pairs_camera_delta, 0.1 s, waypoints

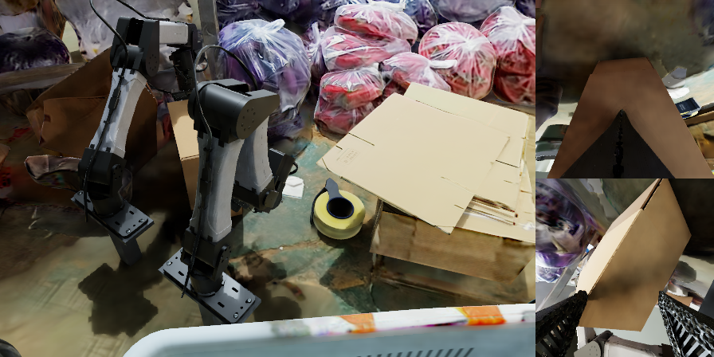R -89 -3 1034, -50 -23 83, -56 82 -11, 93. L -225 -189 1233, 13 91 40, 97 -19 13, 0. Camera 929, 0 -70 -71

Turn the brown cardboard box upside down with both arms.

R: position x=+7 y=-7 z=+12 rotation rx=+1.7 ry=-0.7 rz=-0.8 grip=+1 | L: position x=-6 y=-18 z=-8 rotation rx=+1.5 ry=-0.6 rz=-3.7 grip=+1
